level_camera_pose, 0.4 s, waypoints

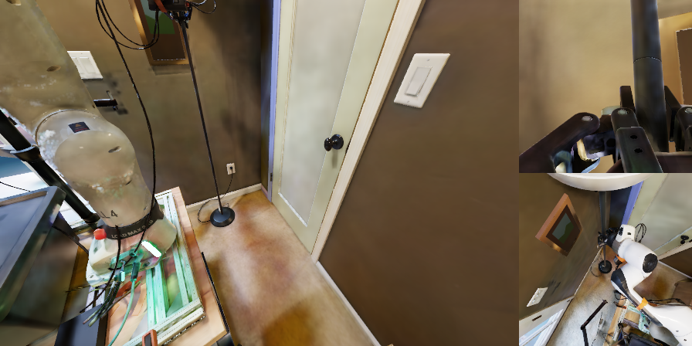R -344 -105 1008, -5 63 77, -100 0 -6, 18. Camera 1221, -1 59 80, 100 1 0
R414474502495563577400500494018

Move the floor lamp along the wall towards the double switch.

R412469501496561579400500494000
